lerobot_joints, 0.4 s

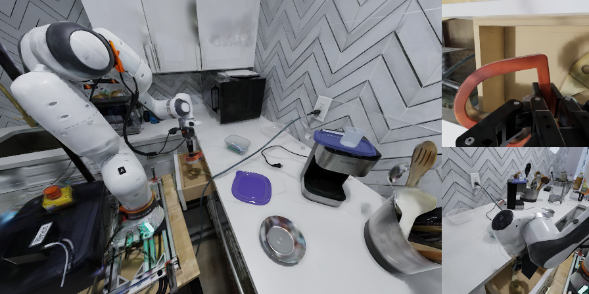R joints 16 -12 27 -148 -10 118 55, 279 187 -2, -12 -41 -90, 12 90 -42, 13. Camera 157 -478 515, 35 74 -57, 90 -44 -2
{"j1.pos": 15.8, "j2.pos": -12.1, "j3.pos": 26.7, "j4.pos": -148.2, "j5.pos": -10.1, "j6.pos": 117.9, "j7.pos": 55.5, "grip.pos": 14}

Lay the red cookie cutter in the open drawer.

{"j1.pos": 14.6, "j2.pos": -5.6, "j3.pos": 25.7, "j4.pos": -153.9, "j5.pos": -9.3, "j6.pos": 132.7, "j7.pos": 55.5, "grip.pos": 0}
